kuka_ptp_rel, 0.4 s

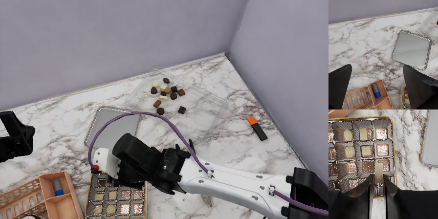R joints 46 105 78 -21 -14 -18, 309 54 127, 28 65 -71, 93 -38 2, 13. L joints -6 84 88 -29 5 2, 434 252 336, 89 -18 -42, -19 -98 1, 87. Camera 122 -9 765, 50 -18 -85, -33 -94 0

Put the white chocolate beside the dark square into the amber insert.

R: PTP_REL {A1 4.32, A2 -0.70, A3 -1.55, A4 0.33, A5 0.67, A6 0.37}
R: GRIP(0.0)
